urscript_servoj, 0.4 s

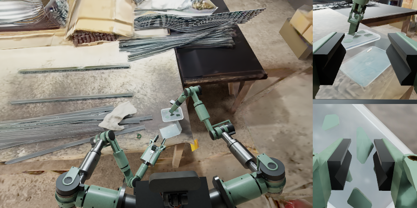R joints 157 -94 -85 -37 13 87 -30, 656 -100 31, 20 22 -96, 73 -68 0, 23. L joints 23 92 48 -111 28 112 -133, 382 14 118, 85 -52 -14, -52 -85 0, 42. Camera -117 48 1321, 55 -1 -84, -6 -100 -2
servoj([2.7407, -1.6449, -1.4778, -0.6543, 0.2230, 1.5132, -0.5251]) # right
rq_move(177) # right
servoj([0.4008, 1.5972, 0.8460, -1.9297, 0.4880, 1.9574, -2.3298]) # left
rq_move(112) # left

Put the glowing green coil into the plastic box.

servoj([2.7427, -1.6527, -1.4431, -0.6678, 0.1940, 1.5251, -0.5359]) # right
rq_move(176) # right
rq_move(105) # left
